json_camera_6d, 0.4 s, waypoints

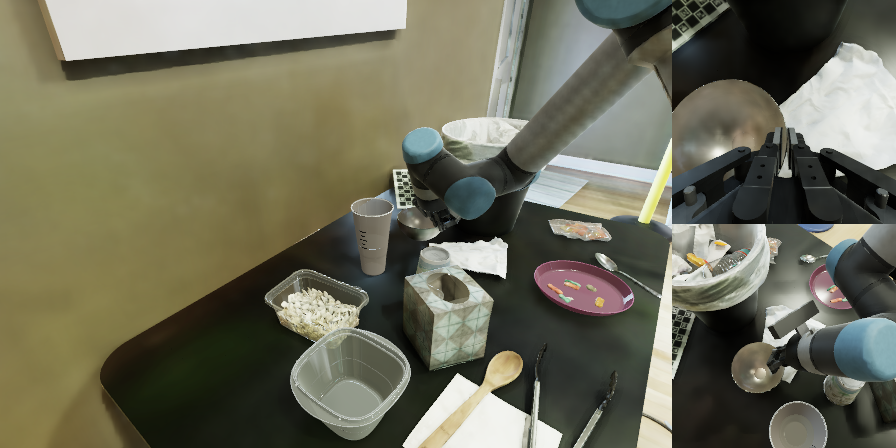R 258 0 952, 34 52 78, 70 42 -58, 6. Camera 553, -4 -88 -47
{"arm": {"position": [0.258, 0.000, 0.952], "rotation": [0.630, -0.744, 0.225, 0.700, 0.418, -0.579], "gripper": 0.006}}

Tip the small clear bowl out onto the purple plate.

{"arm": {"position": [0.250, 0.026, 0.976], "rotation": [0.618, -0.749, 0.239, 0.716, 0.410, -0.565], "gripper": 0.000}}
